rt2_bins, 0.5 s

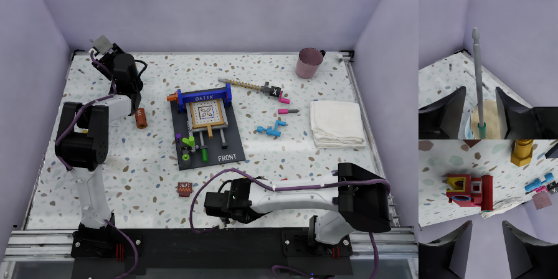R 136 -162 88, 48 -30 -82, 83 46 31, 47. L 567 338 173, 78 62 -4, 61 -74 29, 44. Camera -168 10 949, 48 0 -88, -1 -100 0

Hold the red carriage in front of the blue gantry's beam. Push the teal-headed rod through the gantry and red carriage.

0 142 118 114 129 125 132 116 141 141 118 125 136 127 149
